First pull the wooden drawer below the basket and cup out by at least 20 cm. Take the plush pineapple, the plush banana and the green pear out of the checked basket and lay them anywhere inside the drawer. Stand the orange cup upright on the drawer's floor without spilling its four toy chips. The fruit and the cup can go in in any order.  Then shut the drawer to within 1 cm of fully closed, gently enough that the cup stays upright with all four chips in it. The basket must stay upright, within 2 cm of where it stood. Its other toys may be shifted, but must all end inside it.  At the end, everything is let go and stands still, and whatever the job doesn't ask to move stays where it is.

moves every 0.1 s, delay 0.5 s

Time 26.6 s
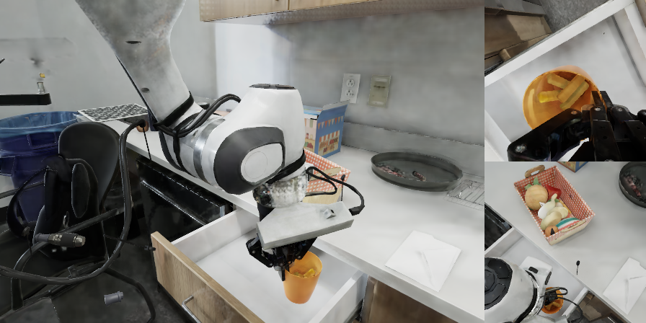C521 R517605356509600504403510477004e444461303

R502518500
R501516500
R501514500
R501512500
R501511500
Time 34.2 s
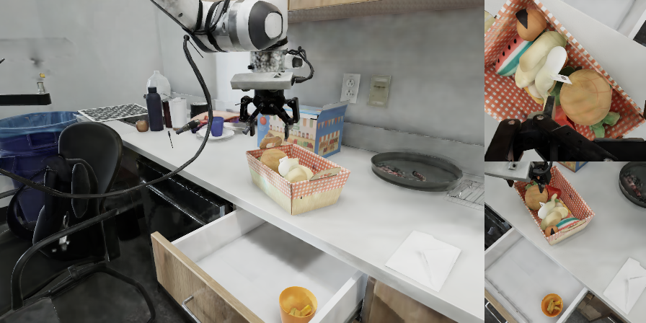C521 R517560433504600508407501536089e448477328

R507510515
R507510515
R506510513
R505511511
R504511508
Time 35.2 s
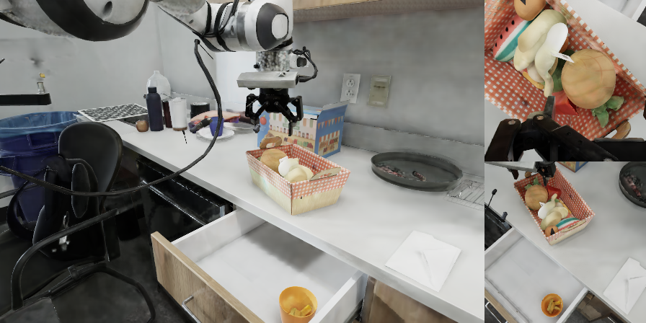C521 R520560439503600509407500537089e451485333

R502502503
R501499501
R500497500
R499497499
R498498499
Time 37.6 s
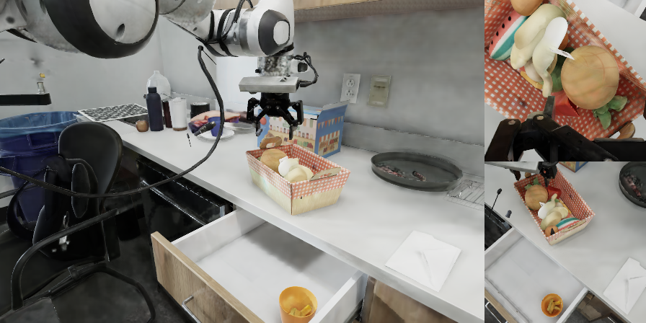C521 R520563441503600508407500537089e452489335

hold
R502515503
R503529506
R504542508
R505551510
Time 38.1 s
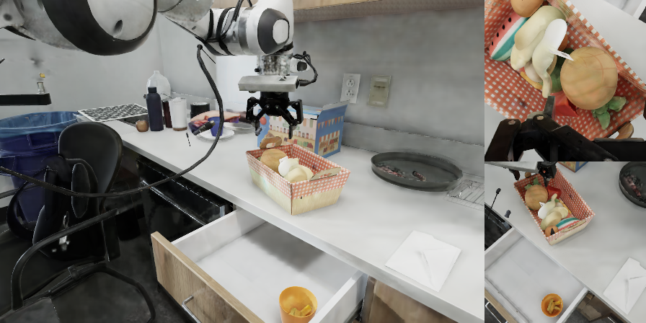C521 R520562440503600508407500537089e452488335

R505550511
R505546511
R505536510
R505528509
R505519508
R504514506
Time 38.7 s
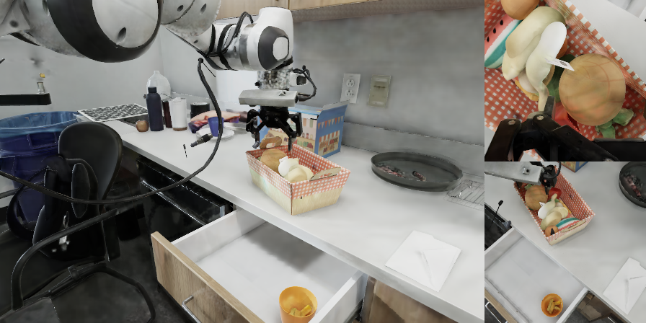C521 R520572440502600507407499537089e453490336

R503510506500501498460
R503507506500500498460
R503506507500500498460
R503505507500500498460
R503505507500500498460
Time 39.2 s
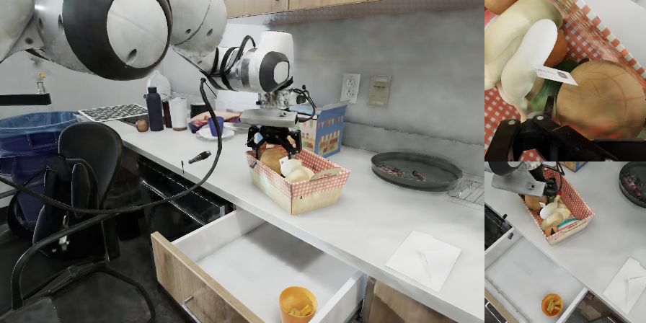C521 R521583442502600508407499537089e454495338

R503505506500501498460
R503505505500501499460
R502505504
R501504503
R500504502
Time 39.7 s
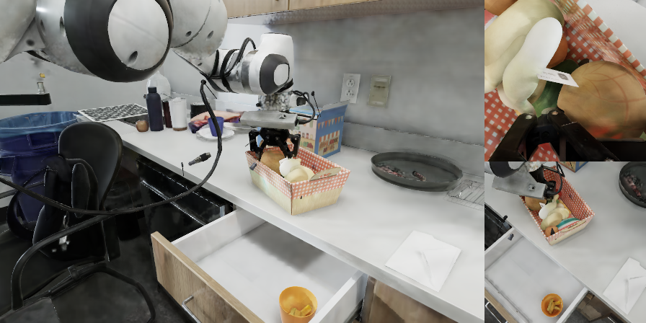C521 R521584442502600508407499537069e454495338

R499504502
R500495499
R502486497
R502474495
R502462492
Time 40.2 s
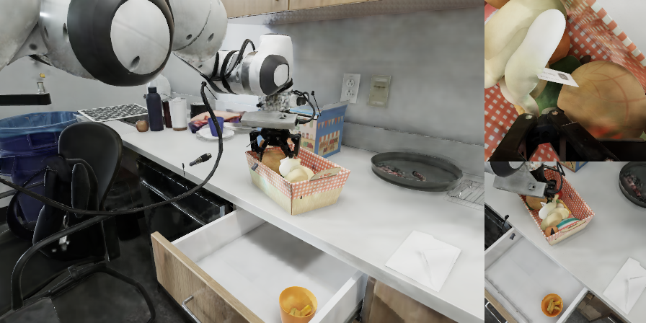C521 R522584443503600508407500537069e454496339

R499448487
R495438483
R494441481
R493449481
R493466483498500503490
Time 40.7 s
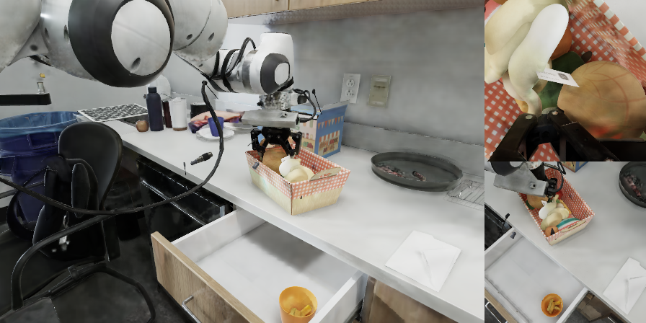C521 R523582444504600509407500538069e454496338

R493480485498500503490
R494489487498500503490
R494493488499500503490
R494493488499500503490
R494493488499500503490
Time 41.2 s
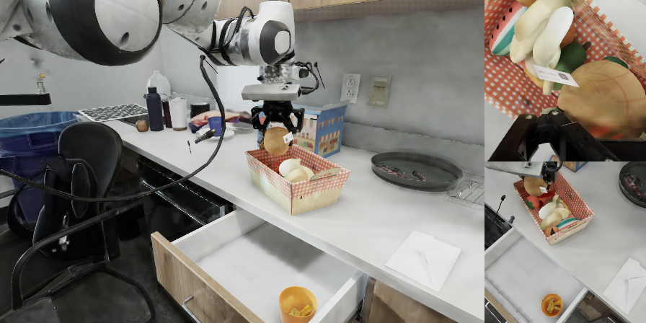C521 R523566442506599509408502538069e453491336

R494493489499499503490
R494493492
R494494495
R495497498
R497500500
R499502501
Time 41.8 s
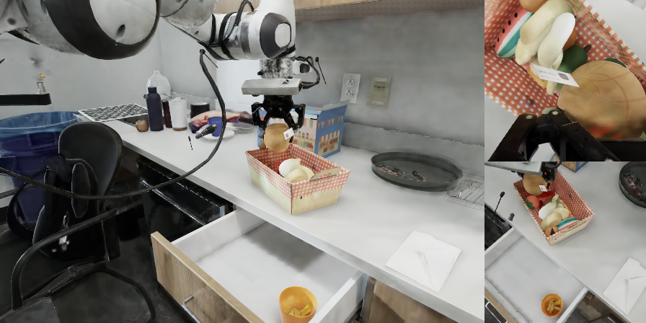C521 R523563440505600508408502538068e452489335

R501502502
R502502502
R503501502
R503501502
R502501503
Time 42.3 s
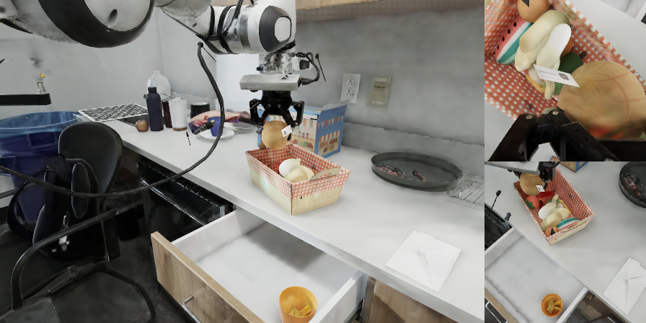C521 R521561438503600508408500538068e452486334

R502501503
R502501503
R502501503
R502501503
R502501503
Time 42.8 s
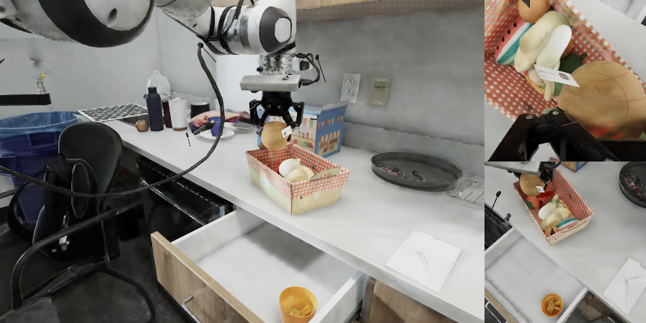C521 R521562438503600508407500537068e452486334

R502501503
R502501503
R501500503
R501500502
R501499502
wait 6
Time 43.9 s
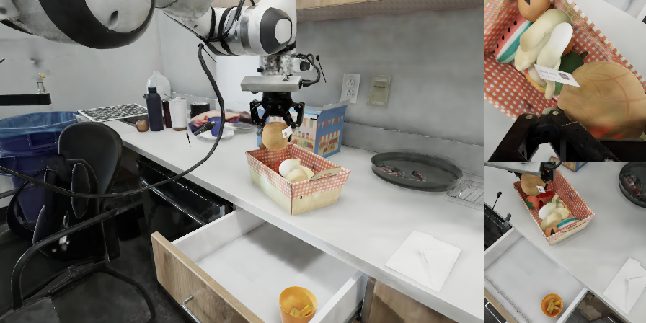C521 R522562438503600508407500537068e452487334

R490500490500502500490
R481500482500503500490
R470499471501505500490
R462497460501507500490
R457495451501508501490
R464494455500507501490
R463495452501507500490
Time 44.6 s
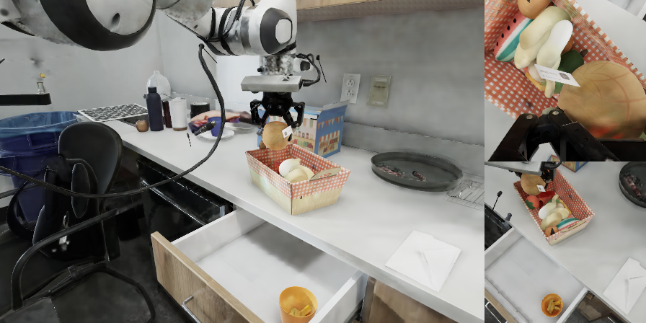C521 R522562439503600509407500537068e452486333

R461497451501507500490
R457499449502508500490
R464499456501507500490
R464498454501507500490
R463498453501508500490
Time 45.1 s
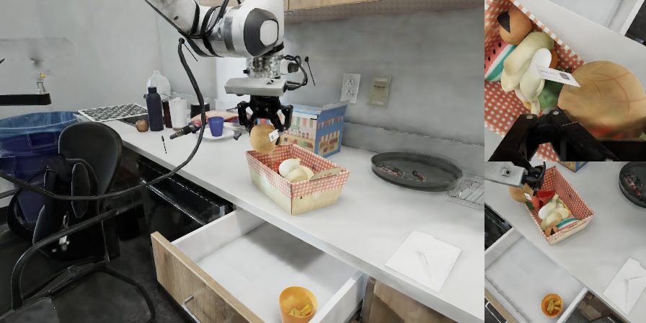C521 R512562433503599511409498541068e446474326

R460498450502509499490
R467498457502507499490
R467505457502508499490
R467513457502509499490
R466521456503510500490
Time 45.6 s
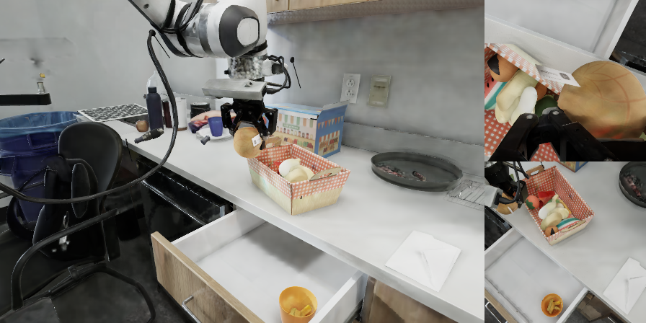C521 R502562422502599513411496545068e438464317

R472532463503510500490
R480539469503509499490
R487544476502509499490
R491533482502508499490
R495535487502507500490
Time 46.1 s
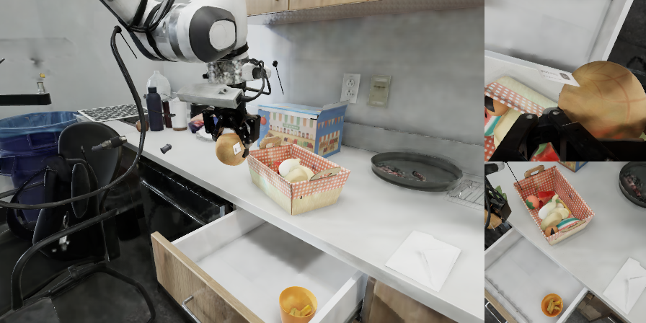C521 R491563412503599515414495550068e430457308

R497538491502507500490
R498546492502508500490
R499537493502507500490
R500540493501506500490
R501541493502506500490
